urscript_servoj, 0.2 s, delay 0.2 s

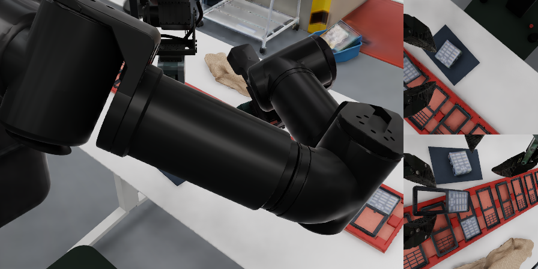R joints -56 -53 71 -110 -41 51 29, 428 -105 64, 12 50 -86, 95 -30 -4, 54. L joints -96 15 -112 -86 -40 -60 -44, 375 19 91, 1 0 -100, 75 66 1, 59. Camera -182 -559 763, 55 49 -67, 67 -75 0
servoj([-0.9702, -0.9243, 1.2393, -1.9258, -0.7153, 0.8866, 0.5144]) # right
rq_move(111) # right
servoj([-1.6800, 0.2694, -1.9551, -1.5069, -0.7045, -1.0453, -0.7637]) # left
rq_move(97) # left

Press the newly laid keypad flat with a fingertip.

servoj([-0.8379, -0.9565, 1.0401, -1.9959, -0.9967, 1.0899, 0.1053]) # right
rq_move(149) # right
servoj([-1.6354, 0.3325, -1.9432, -1.5783, -0.4960, -0.8424, -0.9905]) # left
rq_move(95) # left
